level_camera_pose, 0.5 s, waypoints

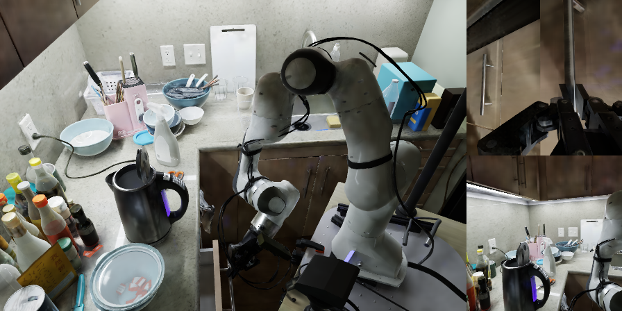R -6 911 532, -58 62 -52, -70 -71 -7, 13. Camera 984, 0 62 78, 100 0 0
R498728383442562448430429493013

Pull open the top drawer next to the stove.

R520729385449570450422438493000
